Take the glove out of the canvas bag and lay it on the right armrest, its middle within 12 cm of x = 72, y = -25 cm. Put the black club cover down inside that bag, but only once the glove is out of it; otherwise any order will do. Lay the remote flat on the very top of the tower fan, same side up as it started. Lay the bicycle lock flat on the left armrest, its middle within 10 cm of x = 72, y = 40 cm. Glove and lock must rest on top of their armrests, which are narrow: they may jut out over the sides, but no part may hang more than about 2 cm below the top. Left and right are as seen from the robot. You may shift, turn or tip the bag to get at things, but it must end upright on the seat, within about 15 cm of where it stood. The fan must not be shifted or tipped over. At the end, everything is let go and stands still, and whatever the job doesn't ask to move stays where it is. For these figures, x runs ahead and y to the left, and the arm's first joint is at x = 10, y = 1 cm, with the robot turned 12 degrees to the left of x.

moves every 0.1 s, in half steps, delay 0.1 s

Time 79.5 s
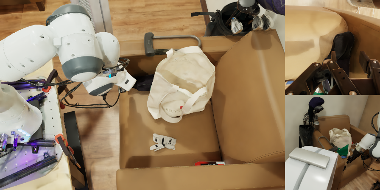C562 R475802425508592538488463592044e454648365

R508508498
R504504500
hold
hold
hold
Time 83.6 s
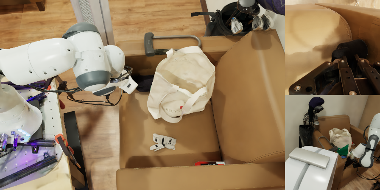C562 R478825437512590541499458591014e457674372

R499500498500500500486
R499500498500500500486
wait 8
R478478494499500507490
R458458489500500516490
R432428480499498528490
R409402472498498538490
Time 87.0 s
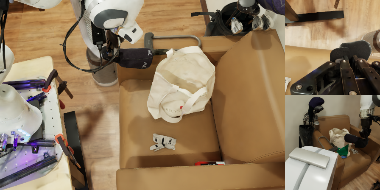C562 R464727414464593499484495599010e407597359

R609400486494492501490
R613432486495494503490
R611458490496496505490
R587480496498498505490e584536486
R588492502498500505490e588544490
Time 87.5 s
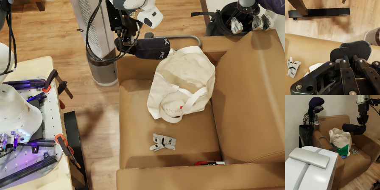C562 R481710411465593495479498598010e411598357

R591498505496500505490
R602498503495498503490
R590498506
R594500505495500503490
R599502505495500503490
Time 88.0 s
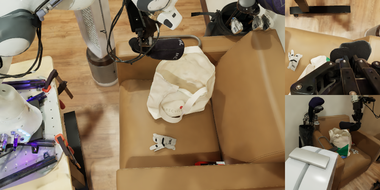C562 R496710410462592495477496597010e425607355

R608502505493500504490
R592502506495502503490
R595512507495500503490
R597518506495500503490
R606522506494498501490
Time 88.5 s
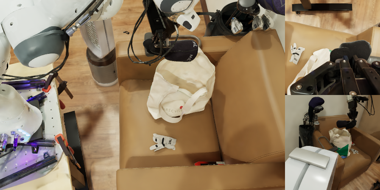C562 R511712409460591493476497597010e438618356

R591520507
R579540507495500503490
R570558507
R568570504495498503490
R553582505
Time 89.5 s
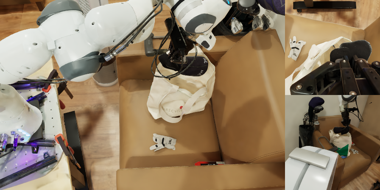C562 R525738406454588490476498597010e453644363

R521592518
R520594519500502496490
R519598514498502496490
R516608509
R515612507499500498490
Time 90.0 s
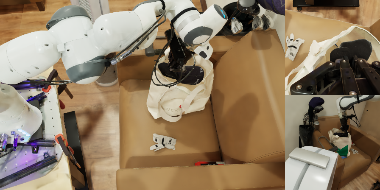C562 R525754407452587490476498597010e456653366

R516606509
R519602510498500496490
R521600509e502592540
R522584511497498495490
R518578513
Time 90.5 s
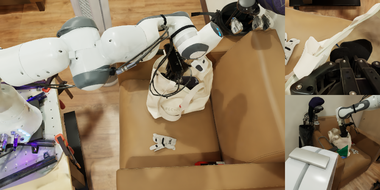C562 R523773405450586489476498597010e457665368

R516568516498500496490
R513560516e493578533
R510554515
R508546514500502500490
R507540512e488564527
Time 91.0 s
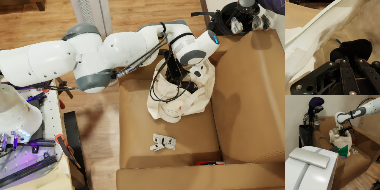C562 R524783406450586489475498597010e457675371

R508534510
R507528508
R504524507
R504522507
R503520505
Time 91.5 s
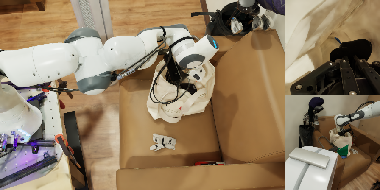C562 R523788406449586490476497597010e456681373

R503518505
R505514504
R505510504
R506508506
R506504506
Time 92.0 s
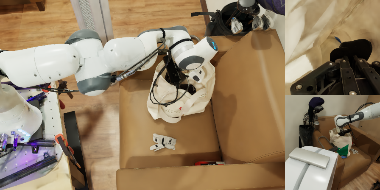C562 R523790406449586490476497597010e456683373

R506502506
R506502506
R504500507
R506500506
R504498503
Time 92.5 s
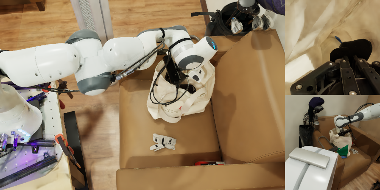C562 R523791407450586489475499597010e455684374

hold
hold
hold
hold
hold
R499498498500500500529
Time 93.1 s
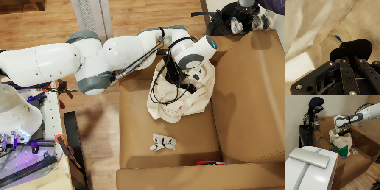C562 R524791407450586489475499597010e455685375

R499498498500500500529
R499498498500500500528e500502500
R498498501500500500519e500502500
R498498501500500500509e498502501
Re499502503
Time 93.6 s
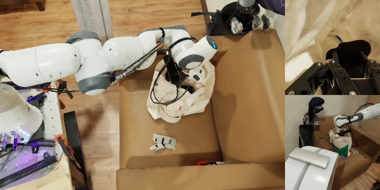C562 R524791407450586489476498597039e455685374

Re499502503
Re499502503
Re499502503
Re499502503
Re499504503
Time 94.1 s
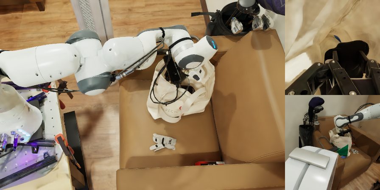C562 R524790407450586489476498597039e455684374

Re499504503
R502470499e506462494
R502438499e510428490
R503410501
R500390500
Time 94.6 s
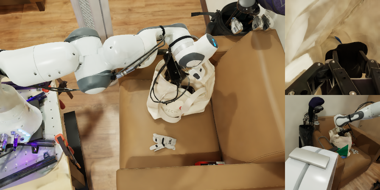C562 R524786407450586488475499597039e456680374

R494376501
R487370501
R479360500
R474350498501502506500
R472346486501502506500
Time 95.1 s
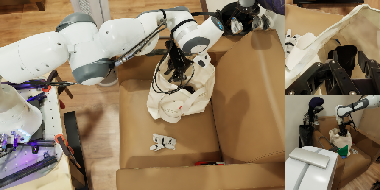C562 R526761407453587487474500597039e456658370

R472346474501504506500
R476380452503508501508
R478412435505512497508e460380456
R478440423507514492506e453384453
R483468443508512493500
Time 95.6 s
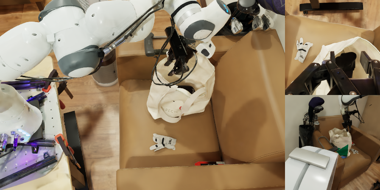C562 R524739399453588487476502597047e452641365

R487484439509510491507
R491494434509510488507
R496500422508510486505
R497498440510508490500
R498496437510508490507
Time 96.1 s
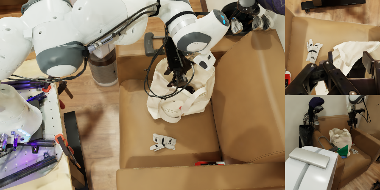C562 R523737383459591491484502599054e445628357

R501496436511508487507
R504496425510510485505
R503496443509508488500
R505496438510508485507
R507498437510510485507
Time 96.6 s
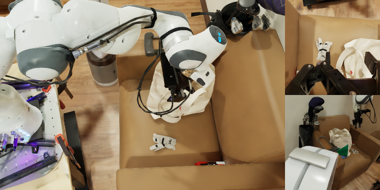C562 R523737370464593494489502599062e441621351

R510500426511510483505
R508498443510508485500
R509510442509510484510
R511520441510512481510
R512532434511514478507
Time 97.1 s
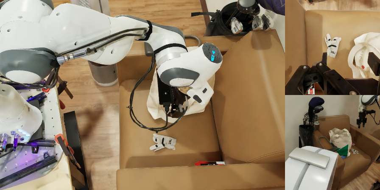C562 R523739355473596498496501600078e436616345

R512524450511510483500
R511540462511510483500e496496493
R515554473510512481500e504504498
R517572477508514477500
R517556486507510483500
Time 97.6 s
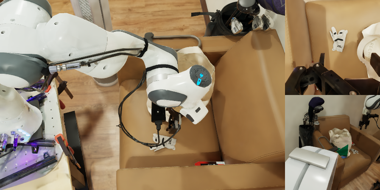C562 R522748345483599503504498600078e435615342

R520564498507508485500
R525574509507510483500
R527590512508510482500
R525576509506510485500
R525580509504512486500
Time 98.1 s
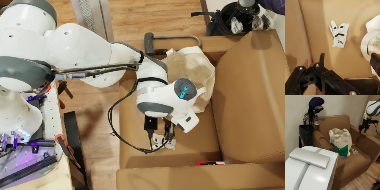C562 R522761345492599506508495600078e438618341

R528582510506514485500
R530592513505514484500
R528576510504512486500
R527582508503512489500
R532586508501510490500
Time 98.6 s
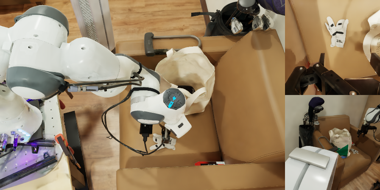C562 R522775348499600509513492599078e443625340

R532596508500510488500
R533580507501508490500
R535586506501508493500
R540590503500506496500
R544596501500506496500
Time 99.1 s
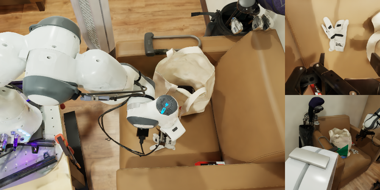C562 R520788350502600510515490598078e448634340

R546584500500504496500
R545582498499504494500e539580524
R544574497497504495500e534574525
R542566498
R542558498
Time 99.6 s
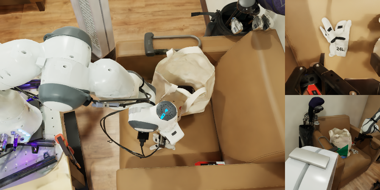C562 R521800351502599510517490598078e453643341

R541552496
R539546492
R536542491
R536540491
R536538494
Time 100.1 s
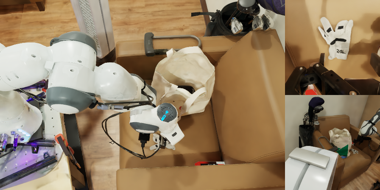C562 R522805352502599510517490598078e455648341

R536538494
R535534492
R535528492
R532522492
R532520492
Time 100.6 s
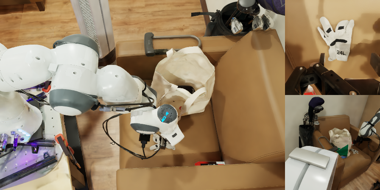C562 R523808352502599510517490598078e456651342

R532518492
R532518492
R528516494
R523512496
R517506498
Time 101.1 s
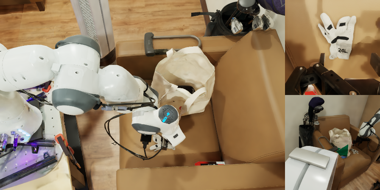C562 R525810351504600509517491598078e456653343

R510500497
R503496496
R498496496
R496496500
R496496500
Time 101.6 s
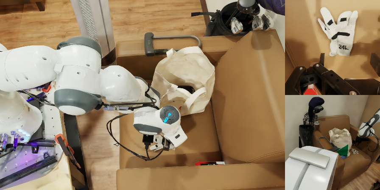C562 R527811351505600508517491598078e457655343

R496496500
R496496500
R496496500
R496496500
R496496500
R496496500
R495526503501506502500
R496554505501512502500
R497566506501514502500
R505576509500512500500
R514576508499510498500
R521570509498508496500
R523560508498506496500
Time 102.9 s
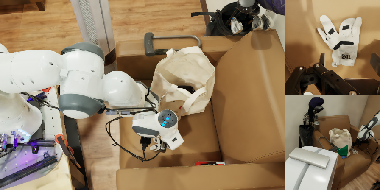C562 R524821351503600510522490597078e458662343

R523552508498504496500
R522544506
R519538506
R519536506
R516530505
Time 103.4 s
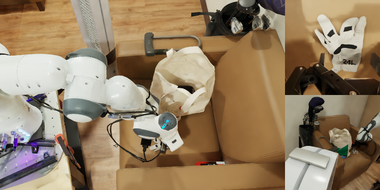C562 R525826352503599510522490597078e459668344

R516530505
R515530506
R515528506
R515524506496504497494
R514520504496504497494
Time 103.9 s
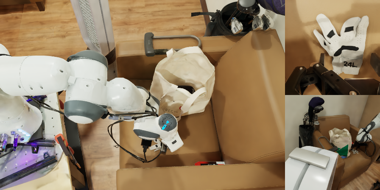C562 R525829352503599510522490597076e459671344

R514516504
R513514502
R512514500
R510514501
R507510501
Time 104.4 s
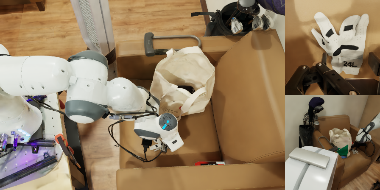C562 R526830352504600509523491597072e459673345

R504506500
hold
hold
R499498498500500500460
R499498498501500502460
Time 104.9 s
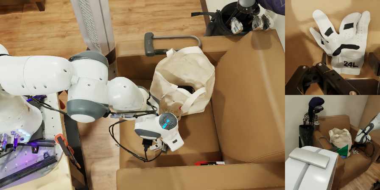C562 R527831353505600508524491597070e459674346

R497498499501500502460
R497498499501500502460
R496498500501500502460
R496498500501500502460
R496498500501500502460
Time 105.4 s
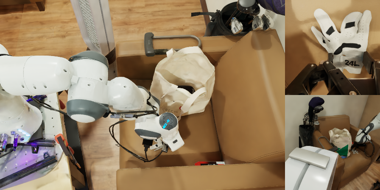C562 R528831352505600508524491597054e459674346

R496498500
R496498500
R496498500
R496498500
R496498500
R496498500
R496498502
R496498502
R497498504
R497498504
R497498504
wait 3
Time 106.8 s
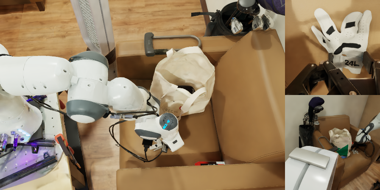C562 R527831352504600508524491597054e459672345

R498462492
R495426482
R493390474499498498490
R492366468
R488348466499492498490
R483340466497488499490
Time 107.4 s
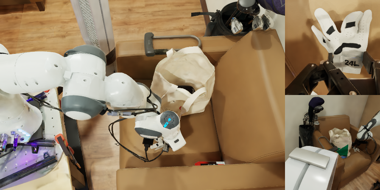C562 R528816349505600508524491597054e457660344

R482336467495484498490
R482336467495482498490
R483338466493482499490
R484338463492482498490e436368508
R489344451492482498490e432380505
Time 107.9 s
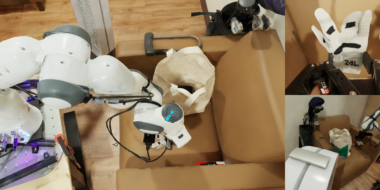C562 R529788343506600507516492598054e450637341

R492348440491482496490
R499368416493482495490
R507386396493482495490
R513424386494484497490
R515458387494486497490
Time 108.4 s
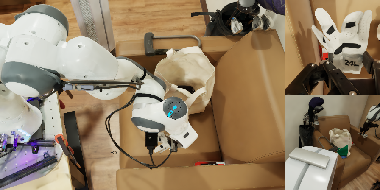C562 R529764329507600504506496600054e440622339

R523482392494488497490
R526496427494490497490
R533504427494490497490
R539514422494488497490
R545520407494488497490
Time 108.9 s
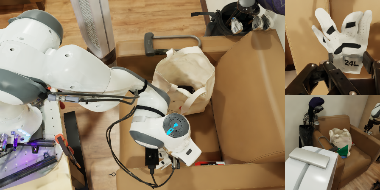C562 R530761315508600503501497600053e438621333

R544536405494488497490
R541546413494490497490
R539552430494492497490e538560477
R536542453494494497490e533550489
R536540469494494497490
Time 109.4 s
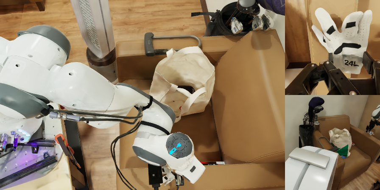C562 R532766302508600502497498600053e440626328

R537536480495496496490
R533534482495496496490
R533534482495498496490
R533532482494498494490
R531524481494498494490
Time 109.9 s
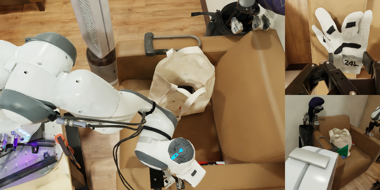C562 R532771301507600503496498600053e443630327

R532524483494498494490
R532524483493498492490
R533526482493498492490
R532522483493498492490
R533516482493498492490
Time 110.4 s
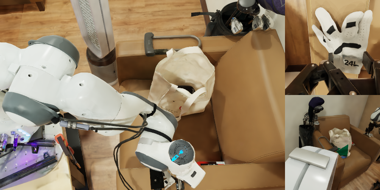C562 R532774301506600503496497600053e444632326

R533512482493498492490
R533510482493498492490
R532508483493498492490
R529510482493498492490
R525510487494498494490
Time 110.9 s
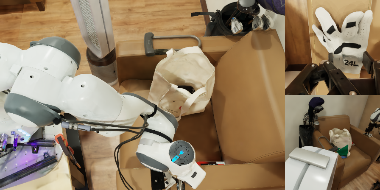C562 R534774300508600502496499600053e445633326

R518508490
R511506496
R505500497
hold
R497496499
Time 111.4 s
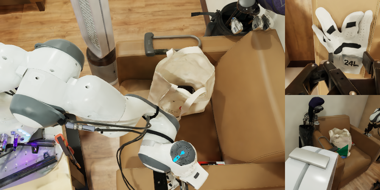C562 R536776299510600500495501600053e446635327

R496496500
R496498502
R496498502
R496498502
R496498502
R496498502
R496498502
R496498502500500500524
R496498502500500500524
R496498502500500500524
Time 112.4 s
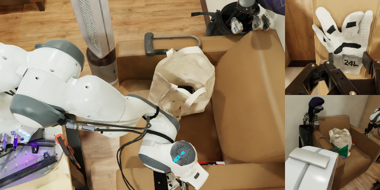C562 R537776299510600500495501600059e446635327

R496498502500500500517
R496498502500500500508
R496498502
R496498502
R496498502
R496498502
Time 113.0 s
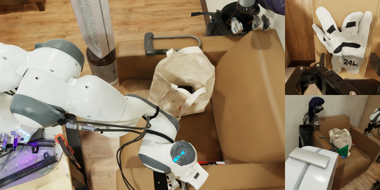C562 R536776299510600500495501600077e446635327

hold
hold
hold
R500476500
R502452499
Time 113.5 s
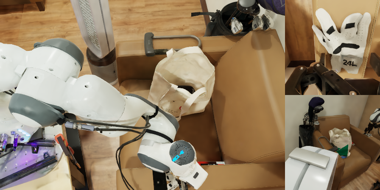C562 R536775299510600500495501600077e445633327

R500426500
R496408502
R490390503
R487378505503500505500
R485372506504500507500
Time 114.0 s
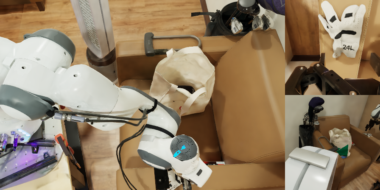C562 R538759298512599499495502600077e440626329

R483370507504502507500
R483410507504502507500
R483450507505502504500
R484486509505502504500
R488506507505502504500
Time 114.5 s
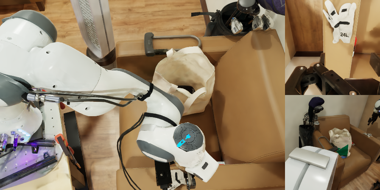C562 R537742298512599498495502600077e434617332

R491508505505502504500
R495504503505502504500
hold
hold
R504500498
